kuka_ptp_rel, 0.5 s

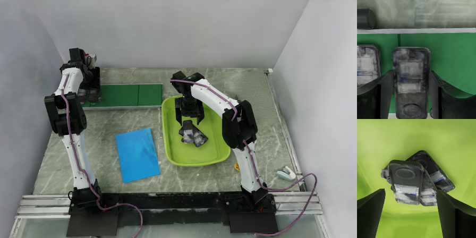R joints 34 127 111 -71 5 31, 344 -73 76, 11 -5 -99, 5 -100 6, 68. L joints 10 136 119 -41 5 8, 553 397 67, 54 1 -84, 2 -100 0, 46. Camera -184 8 942, 53 -3 -85, -2 -100 2

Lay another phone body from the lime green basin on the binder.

R: PTP_REL {A1 3.31, A2 0.21, A3 -6.43, A4 5.13, A5 2.76, A6 2.25}
R: GRIP(68.2)
L: PTP_REL {A1 -0.08, A2 -0.11, A3 -2.87, A4 2.71, A5 -0.20, A6 -0.75}
L: GRIP(30.4)
